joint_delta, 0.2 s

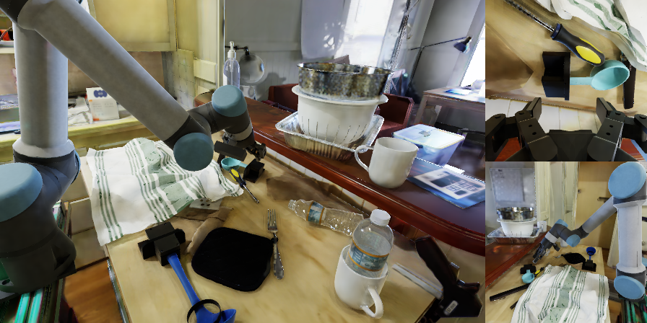R joints -206 -76 124 -160 -56 134, 597 13 103, 52 37 -77, -48 87 10, 68. Camera 117 -603 472, 53 71 -45, 81 -58 4

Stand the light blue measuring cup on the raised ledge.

R496527485498507498499
